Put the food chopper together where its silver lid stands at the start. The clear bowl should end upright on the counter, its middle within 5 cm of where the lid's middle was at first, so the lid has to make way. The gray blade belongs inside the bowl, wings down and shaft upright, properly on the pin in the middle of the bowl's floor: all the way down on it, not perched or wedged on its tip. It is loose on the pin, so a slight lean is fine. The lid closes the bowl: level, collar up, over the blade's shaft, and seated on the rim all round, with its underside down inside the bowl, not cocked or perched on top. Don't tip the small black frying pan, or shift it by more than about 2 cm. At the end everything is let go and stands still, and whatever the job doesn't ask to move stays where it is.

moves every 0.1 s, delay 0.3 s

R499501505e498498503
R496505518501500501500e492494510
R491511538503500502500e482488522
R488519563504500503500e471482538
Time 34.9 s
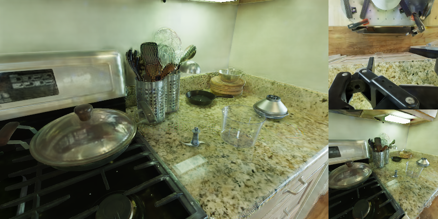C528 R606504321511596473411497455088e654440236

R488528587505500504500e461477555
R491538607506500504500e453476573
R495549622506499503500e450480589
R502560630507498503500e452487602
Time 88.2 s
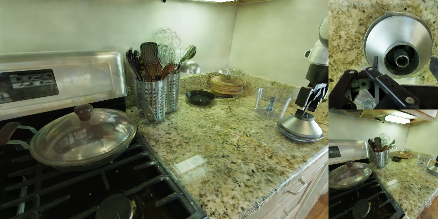C528 R624577378499600499412499452077e634435289

R502503501
R502502501
R502501502
R502502501
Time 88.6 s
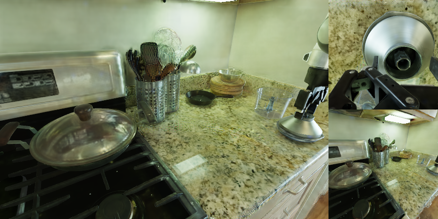C528 R624578378499600499412499452077e634436291

hold
hold
hold
hold
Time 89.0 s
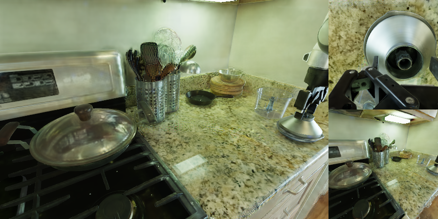C528 R625579379500600500412500452077e634436291

hold
hold
R500499500500500500460
R500499500500500500460
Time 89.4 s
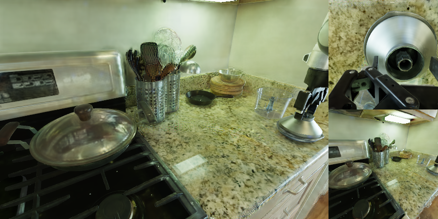C528 R625579379500600500412500453077e634436291

R500499500500500500460
R500499500500500500460
R500499500500499500460
R500499500500500500460
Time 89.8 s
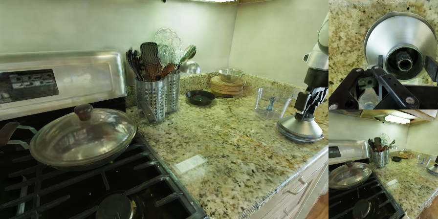C528 R625579379500600500412500453056e634436291

R500499500500500500460
hold
hold
hold
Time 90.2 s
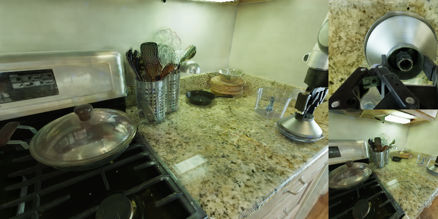C528 R625579379500600500412500453056e634435290

hold
R500482500
R500465500
R500442500
R499424499
R497414505
R496413510
R494434522
R492456533498499502490
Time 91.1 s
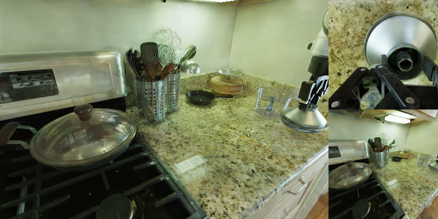C528 R626564381502600501412502453056e634434282

R491475541497499502490
R490490548496499502490
R490498553496499502490
R491502556496498502490
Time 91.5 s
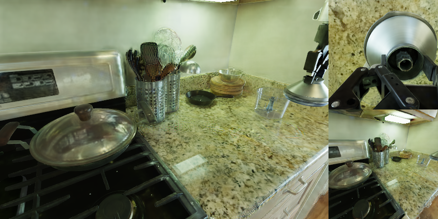C528 R625546388502600504411503454056e634433277

R492503542496498502490
R493502543496498501490
R493500543496498501490
R493498545497498501490
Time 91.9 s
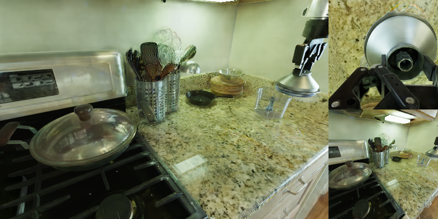C528 R624545401501600503411502454056e634435288

R493498539497498500490
R494504533497498500490
R494509526497498500490
R494512521497499500490
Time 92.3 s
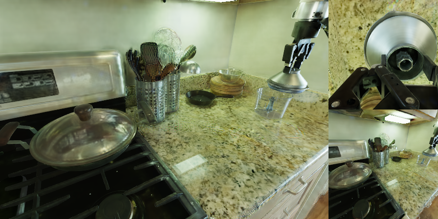C528 R623546412500600503411501454056e634438297

R494511517497499500490
R494510513497499500490
R495509509
R495508506
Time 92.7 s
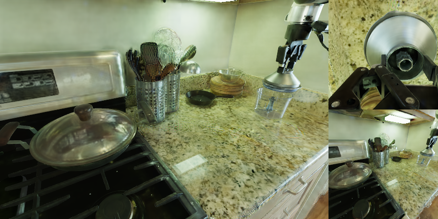C528 R623549418500600502412501453056e634441304

R496508505
R496508504
R495506505
R495504506
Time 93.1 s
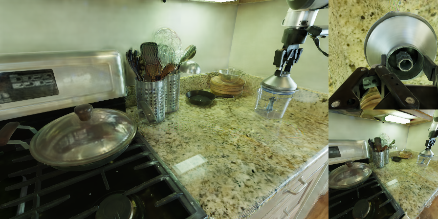C528 R622552419500600500412500453056e634443307

R495502506
R495500507
R495499507
R495499507
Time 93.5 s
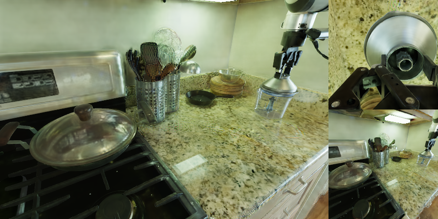C528 R622554419500600499412500453056e634443308

R496500506
R497501504
R499501502
hold
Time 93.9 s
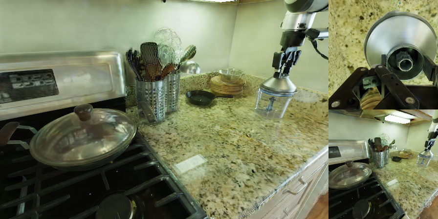C528 R622554420500600500412500453056e634444308

hold
hold
R500499498
R500499498
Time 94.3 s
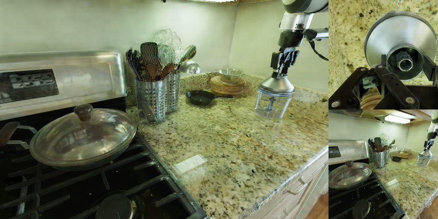C528 R621554421500600500412500453056e633444309

R500499498
R500499498
R500499498
R500499498
R500499497
R499500496
R499500496
R499501496
R499502496
R499504496
R499505496
R499507496
R499508496
R499509496
R499511497
R499512498
R499513499
R499514500
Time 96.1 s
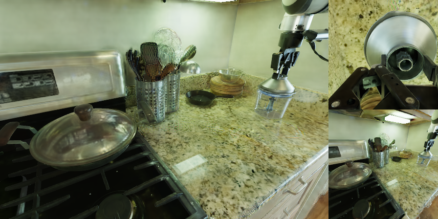C528 R621555420500600499412500453056e633444310

R499513500
R499510501
R499508501
R499505501
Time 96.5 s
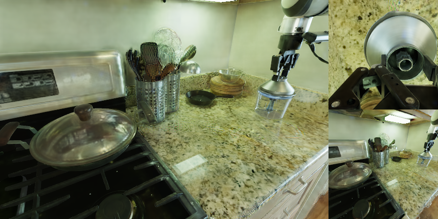C528 R621557420500600498412499453056e633445310

R499505501
R499505501
R499504500
R499503500
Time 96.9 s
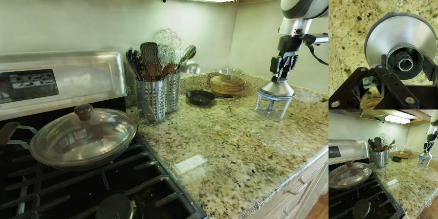C528 R621558420500600498412500453056e633445311

hold
R500502499
R500501498
R500501498
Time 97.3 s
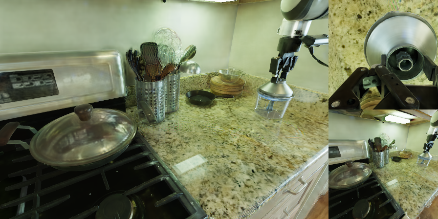C528 R621559420500600500412500453056e633445311

R500501498
R500501498
R500501498
R500501498
R500501498
R500501498500500500533
R500501499500500500533
R500501499499500500533
R500499500500500500525
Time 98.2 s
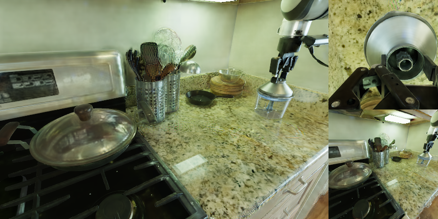C528 R621559420500600500412500453056e633445311

R500483503500500500516
R500468504501500500507
R500456503
R501447501
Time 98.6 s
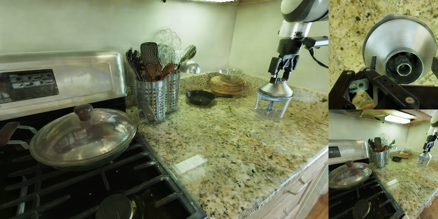C528 R621560419500600499412500453089e633445310

R501458499
R500472498
R500486498497500501500
R500495498496500501500
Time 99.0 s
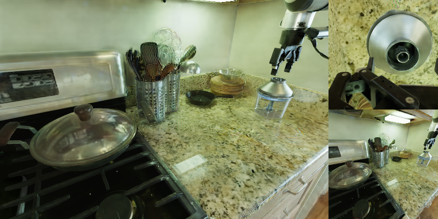C528 R621551420500600502412501453089e633443307

R500497499496500501500
R500497500497500501500
R499497502
R499498503
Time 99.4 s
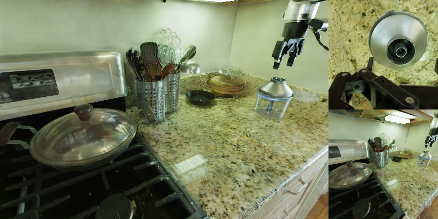C528 R621546419501600502412502453089e633442305

R499500503
R500501503
R500502502
hold
